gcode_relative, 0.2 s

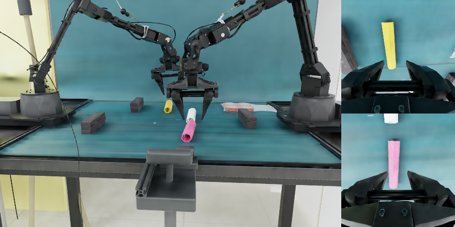R -114 -71 60, 8 -2 -100, -4 -100 2, 50. L 228 21 79, 1 -9 -100, 1 -100 10, 54. Camera -936 -62 265, 97 7 -23, 7 -100 0

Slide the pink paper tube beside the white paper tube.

T1 G91 G1 X1.8 Y1.0 Z0.2 A-0.1 B0.6 C-0.8 S51.5
T2 G91 G1 X4.6 Y2.3 Z-0.5 A0.9 B-0.1 C0.3 S53.0
